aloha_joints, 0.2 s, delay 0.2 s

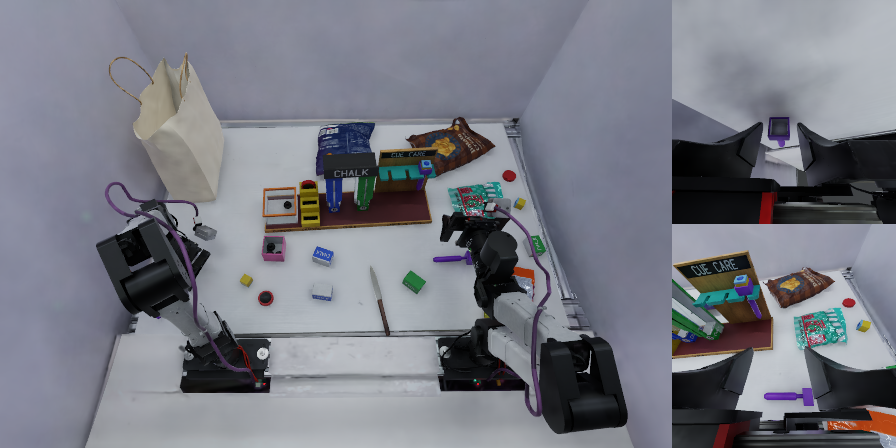R joints 5 53 6 38 3 7, 308 -282 136, 99 3 -16, 2 -99 -12, 80. L joints 30 96 50 -45 -1 56, 190 453 19, -3 1 -100, -44 -90 0, 53. Camera -171 40 954, 49 0 -87, -1 -100 0
[0.518, 1.669, 0.878, -0.792, -0.025, 0.977, 0.67, 0.081, 0.917, 0.107, 0.664, 0.049, 0.129, 1.00]

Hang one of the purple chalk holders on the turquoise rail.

[0.515, 1.674, 0.891, -0.808, -0.030, 0.972, 0.21, 0.081, 0.917, 0.107, 0.664, 0.049, 0.129, 1.00]
